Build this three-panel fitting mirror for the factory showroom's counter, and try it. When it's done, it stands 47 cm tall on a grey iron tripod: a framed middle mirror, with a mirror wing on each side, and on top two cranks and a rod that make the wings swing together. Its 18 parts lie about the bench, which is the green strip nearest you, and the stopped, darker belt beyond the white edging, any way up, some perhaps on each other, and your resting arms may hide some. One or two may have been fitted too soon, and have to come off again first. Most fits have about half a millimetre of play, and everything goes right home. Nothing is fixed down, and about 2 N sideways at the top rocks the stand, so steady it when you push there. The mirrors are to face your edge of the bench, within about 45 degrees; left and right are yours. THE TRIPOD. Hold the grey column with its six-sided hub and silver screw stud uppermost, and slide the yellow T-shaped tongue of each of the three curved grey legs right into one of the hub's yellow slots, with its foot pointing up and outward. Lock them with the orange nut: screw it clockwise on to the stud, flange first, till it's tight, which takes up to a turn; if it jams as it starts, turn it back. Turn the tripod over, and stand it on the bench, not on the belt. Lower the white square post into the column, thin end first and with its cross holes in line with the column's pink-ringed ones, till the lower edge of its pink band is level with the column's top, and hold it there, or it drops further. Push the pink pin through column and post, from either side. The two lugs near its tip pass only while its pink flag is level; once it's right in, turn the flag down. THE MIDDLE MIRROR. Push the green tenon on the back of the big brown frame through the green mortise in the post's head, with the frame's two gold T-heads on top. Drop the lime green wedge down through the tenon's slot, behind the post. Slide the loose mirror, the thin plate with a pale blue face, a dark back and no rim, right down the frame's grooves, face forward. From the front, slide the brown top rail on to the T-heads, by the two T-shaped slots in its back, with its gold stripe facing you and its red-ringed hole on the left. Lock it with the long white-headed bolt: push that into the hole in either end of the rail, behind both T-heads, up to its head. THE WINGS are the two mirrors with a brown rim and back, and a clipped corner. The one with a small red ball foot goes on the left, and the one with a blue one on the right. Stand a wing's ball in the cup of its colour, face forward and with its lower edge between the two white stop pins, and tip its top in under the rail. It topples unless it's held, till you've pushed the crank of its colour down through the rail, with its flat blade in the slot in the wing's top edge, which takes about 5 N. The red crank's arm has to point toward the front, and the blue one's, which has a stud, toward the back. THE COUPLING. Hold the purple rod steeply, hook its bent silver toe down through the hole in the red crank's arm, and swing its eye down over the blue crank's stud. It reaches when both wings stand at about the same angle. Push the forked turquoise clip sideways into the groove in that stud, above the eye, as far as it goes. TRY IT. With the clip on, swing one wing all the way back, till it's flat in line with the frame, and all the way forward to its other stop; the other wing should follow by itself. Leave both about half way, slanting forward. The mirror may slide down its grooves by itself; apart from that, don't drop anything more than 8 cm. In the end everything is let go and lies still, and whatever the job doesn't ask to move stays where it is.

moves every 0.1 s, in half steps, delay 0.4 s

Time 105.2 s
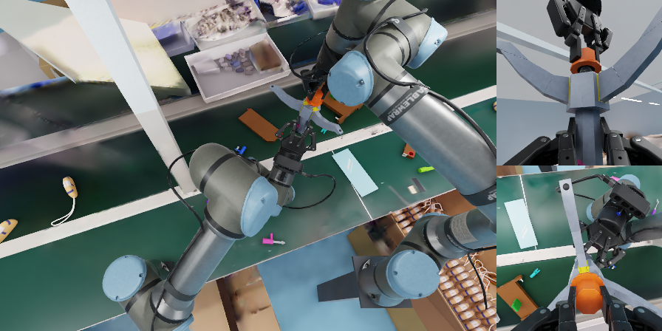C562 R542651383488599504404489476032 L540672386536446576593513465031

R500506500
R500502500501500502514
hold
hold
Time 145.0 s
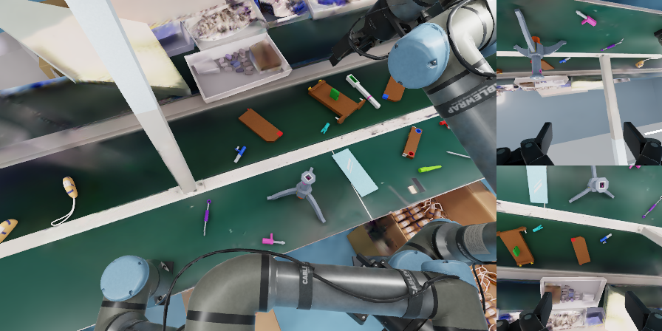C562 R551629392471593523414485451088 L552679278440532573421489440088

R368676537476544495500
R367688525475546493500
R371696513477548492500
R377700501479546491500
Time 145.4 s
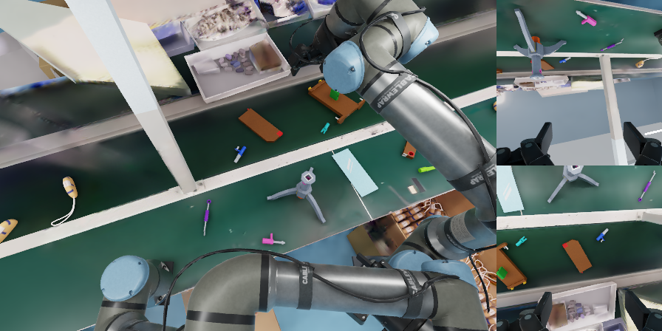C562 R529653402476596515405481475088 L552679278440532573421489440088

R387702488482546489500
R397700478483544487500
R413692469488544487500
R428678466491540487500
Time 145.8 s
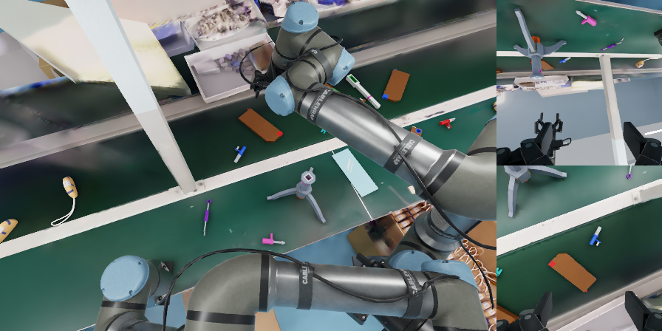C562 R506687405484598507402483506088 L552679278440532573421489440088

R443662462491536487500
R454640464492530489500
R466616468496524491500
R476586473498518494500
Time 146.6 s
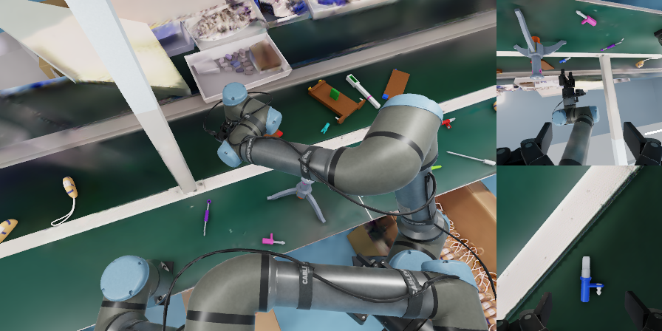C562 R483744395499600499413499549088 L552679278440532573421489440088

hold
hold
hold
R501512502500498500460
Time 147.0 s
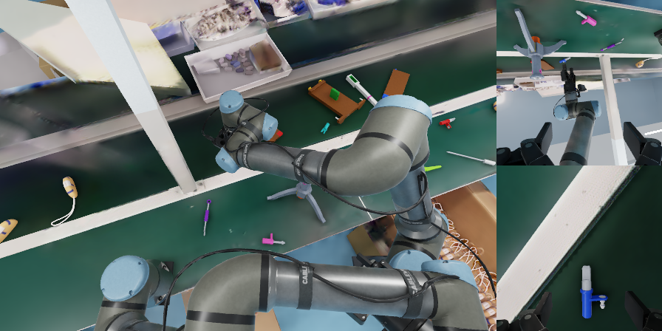C562 R482747394500600499414500551088 L552679278440532573421489440088

R500524503500498500460
R501528504500498500460
R502530503500500500467
R503528500500500500483
R502530499500500500490
R502526499
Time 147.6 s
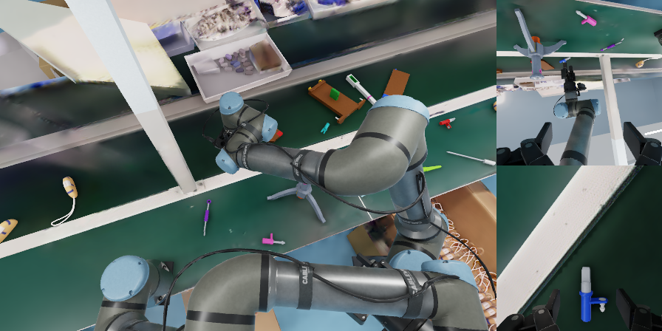C562 R482750394499600499413500550055 L552679278440532573421489440088

R503524500
R503522500
R502514499500500500463
R502506499500502500463
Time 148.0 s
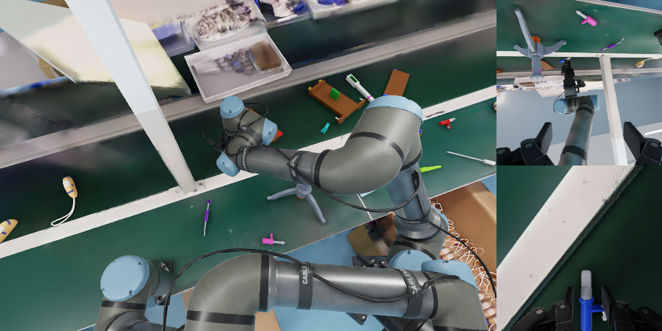C562 R482754394499600499413500550038 L552679278440532573421489440088

R502500499500502500463
R500500500500500500480
R500500500500500500486
R500500500500500500486
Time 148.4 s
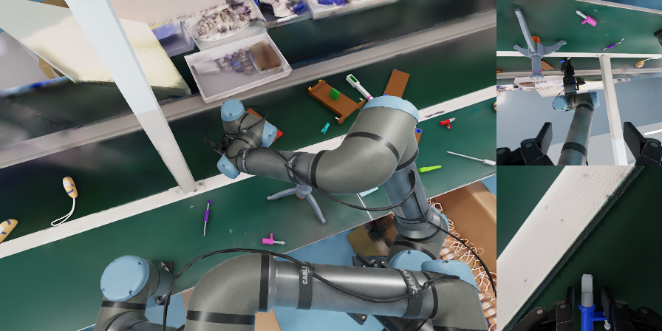C562 R482757394499600499413500550021 L552679278440532573421489440088

R500500500500500500486
hold
hold
hold
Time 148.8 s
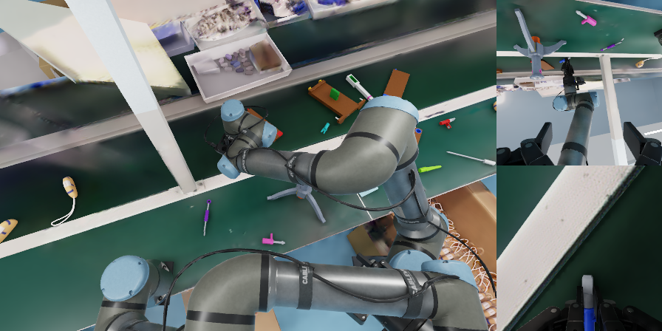C562 R482757394499600499414500551015 L552679278440532573421489440088

hold
R500488500
R500476500
R500464500
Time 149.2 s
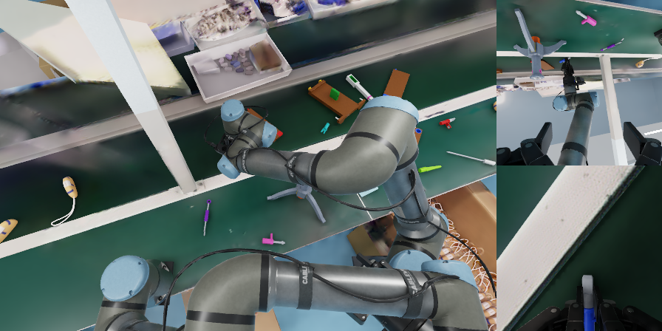C562 R482757394499600499414500550015 L552679278440532573421489440088

R498462501
R500462500
R500474500
R500486500
R498496501
hold
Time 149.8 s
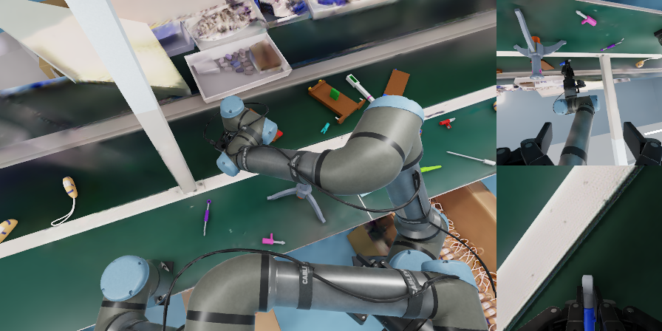C562 R482751394499600499414500550015 L552679278440532573421489440088

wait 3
L508506470501508502500
L519518414502522503500
L522524387502528503500
L515518422501520502500
L506508474501506502500
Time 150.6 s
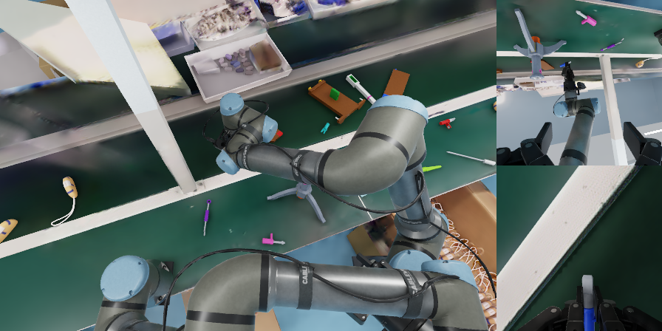C562 R482750394499600499414500550015 L552679277440532573421489440088

L503502500
hold
hold
hold
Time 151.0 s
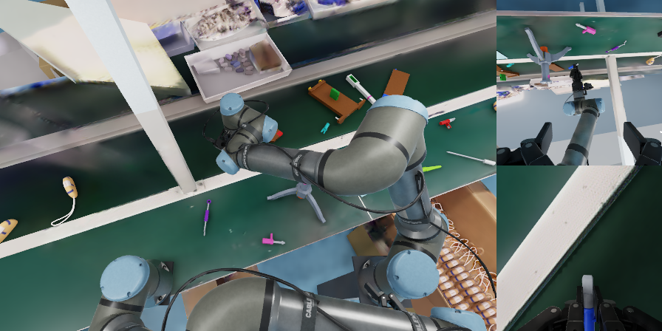C562 R482750394499600499414500550015 L555681263450530581414489450088

hold
R499486488500506500490
R499452458500518500490
R501414420500532500490
R507392394500540500490
R512398397500540500490
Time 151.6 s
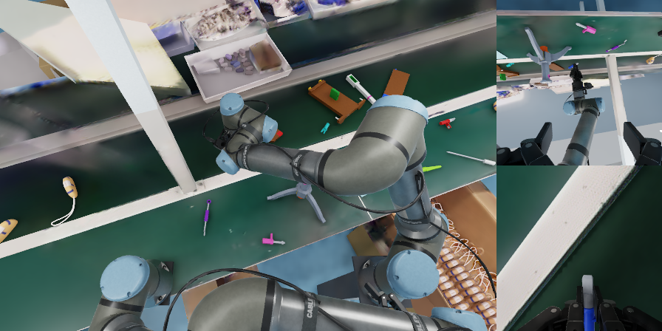C562 R482749394499600499414500551015 L555681263449530581414488450088

R512428425500530500490
R507466462500514500490
R502494489
hold
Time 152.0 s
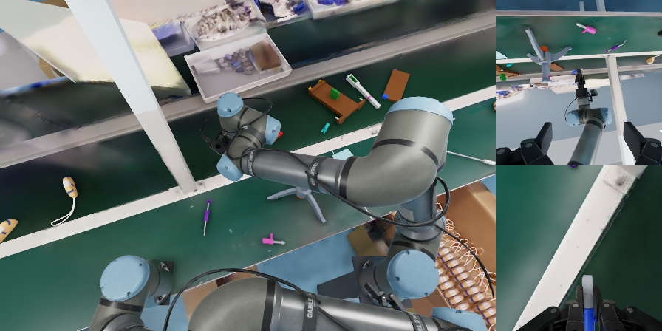C562 R483732378499600499427500568015 L555681263449530581414488450088

hold
hold
R495512484500504500490
R480536443500512500490
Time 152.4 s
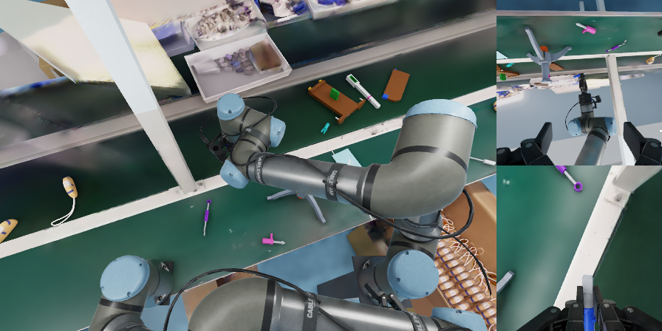C562 R484728374499600500431499573015 L555681263449530581414488450088

R467564390500520500490
R465584350500528500490
R475586340498530501490
R487576356498528501490
R494550400500518500490
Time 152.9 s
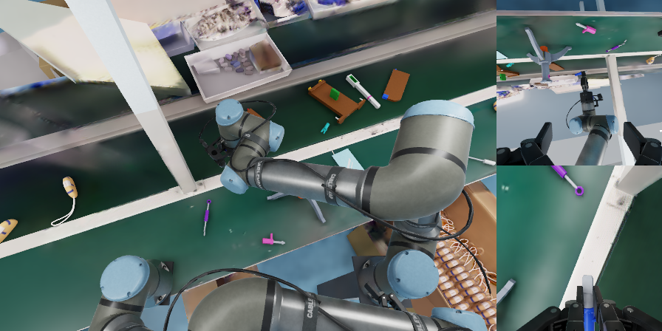C562 R481733365499600500436499577015 L555681263449530581414488450088

R499522451500508500490
R499504488
hold
hold
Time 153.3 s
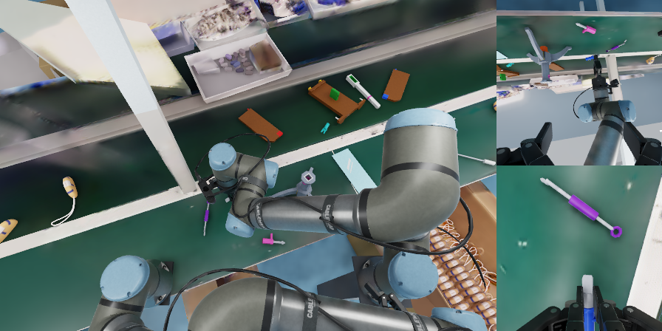C562 R478747340499600499449500586015 L555681263449530581414488450088

hold
R500504500
R500508500
R500512500
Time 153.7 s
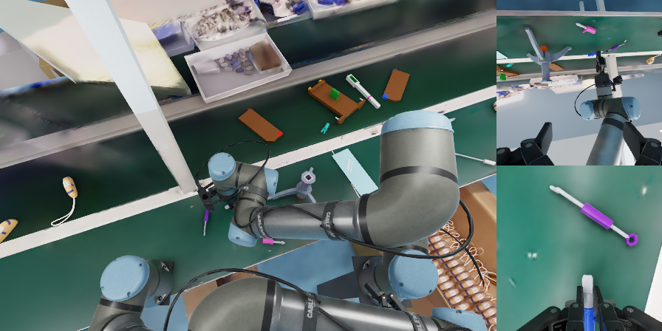C562 R477748338498600500450500587015 L555681263449530581414488450088

R503512500
R503512500
R503510500
R500510500
R502510499
R502510499
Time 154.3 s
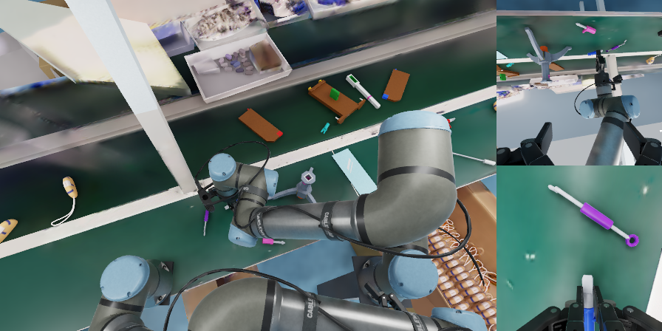C562 R477749338498600500450499587015 L555681263449530581414488450088

R502508499
R500508500
R502508499
R502508499
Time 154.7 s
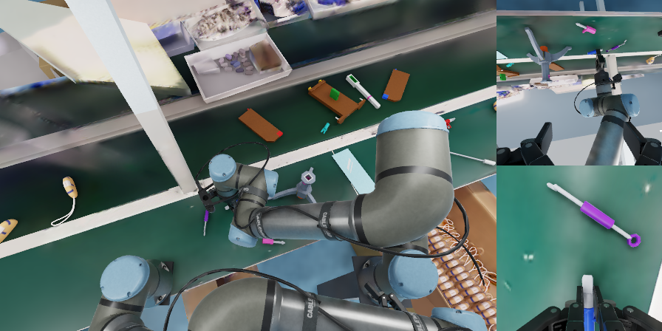C562 R477751338498600500450499587015 L555681263449530581414488450088

R502508499
R500508500
R502510499
R502508499
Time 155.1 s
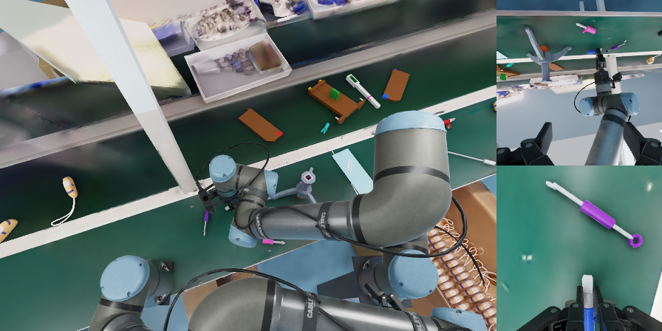C562 R477751338498600500450499587015 L555681263449530581414488450088

R502508499
R500504500
hold
hold
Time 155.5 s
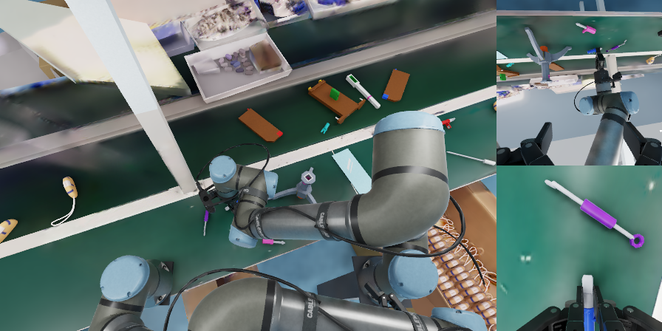C562 R477753338498600500450499587015 L555681263449530581414488450088

hold
R502502499499500498516
R502502499499500498516
R500500500500500500516
R500500500500500500508
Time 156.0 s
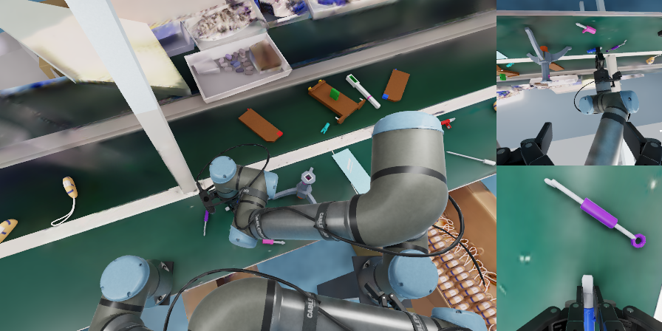C562 R477753338498600500450500587015 L555681263449530581414488450088

hold
hold
hold
hold
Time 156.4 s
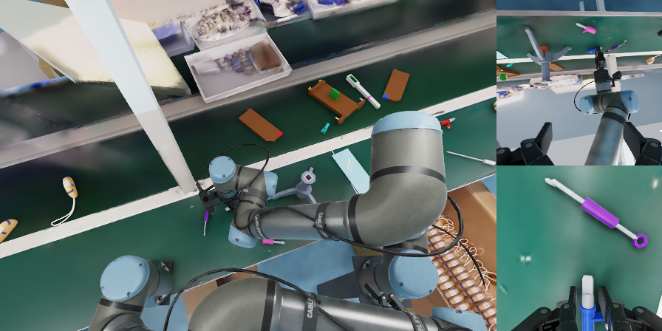C562 R478753338499600499450500587031 L555681263449530581414488450088

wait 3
R500488500
R500476500
R500466500
R498464501
R500476500
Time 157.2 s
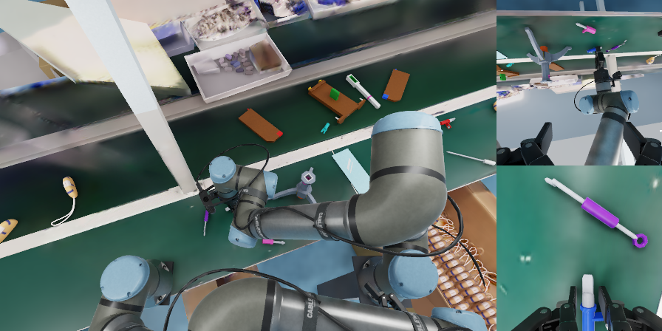C562 R478753338499600499450500587031 L555681263449530581414488450088

R498482501501500502540
R501488502500500500540
R500490500500500500540
R500494500500500500540
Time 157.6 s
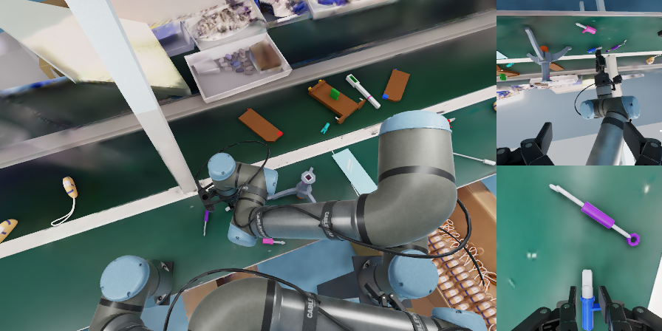C562 R477747338499600499450500587031 L555681263449530581414488450088

R500498500501500502531
R500498500501500502518
R500500500502500499505
hold
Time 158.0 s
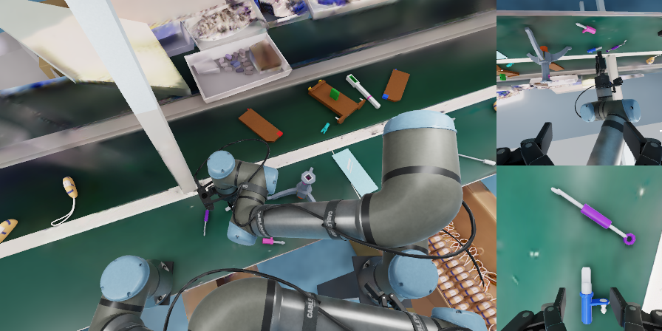C562 R478746338499600499450500587070 L555681263449530581414488450088

hold
hold
hold
L493524470500502507500
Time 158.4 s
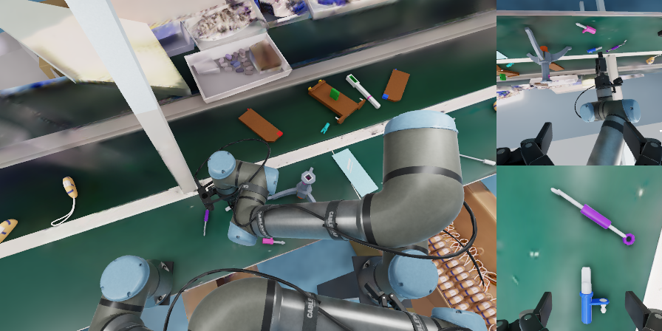C562 R477745338499600500450500587088 L555681263449530581414488450088

L474568417500504520500
L465586394502506526500
L474558430501504519500
L492518479500502507500
hold
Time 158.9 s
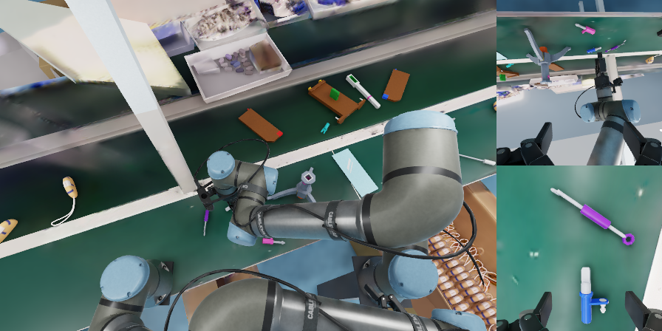C562 R477746338499600500450500587088 L554685258449528581414485451088

hold
hold
hold
R500500500500456500500
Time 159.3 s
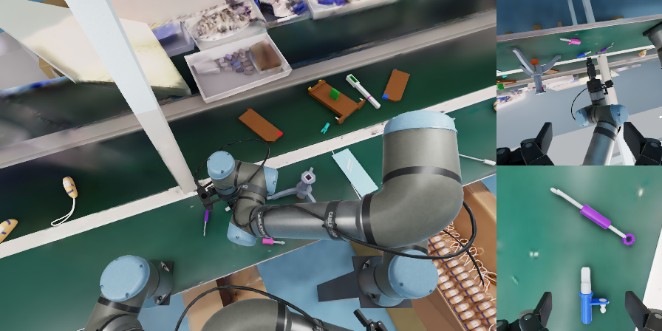C562 R477746338499600500450500587088 L551693250448523582415478452088

R500500500500412500500
R500500500501376502500
R500500500501376502500
R500498500501376502500
R498496501501378502500
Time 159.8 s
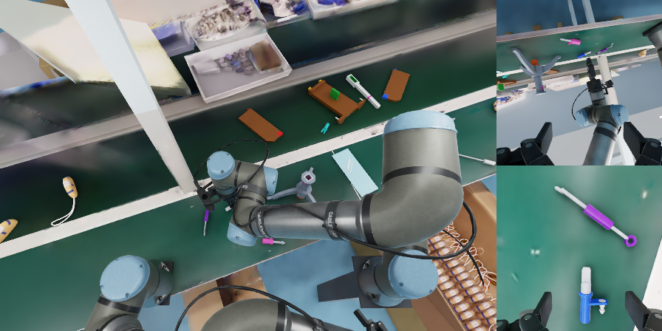C562 R478746338499600500431500573088 L551693250448523582415478452088

R498496501501378502500
R500496500501378502500
R500496500503376500500
R500496500501376502500
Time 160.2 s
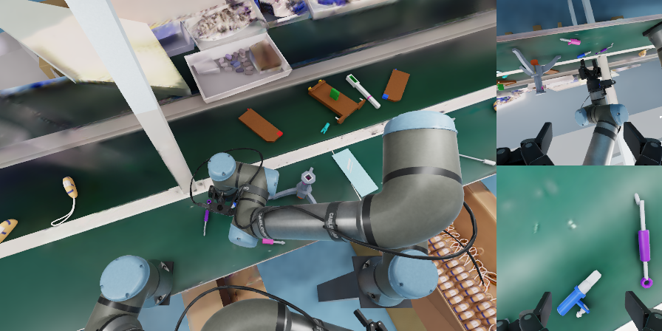C562 R478746338499600499400499503088 L551693250448523582415478452088

R497498500501376502500
R498496501501376502500
R498498501501378502500
R500498500501378502500
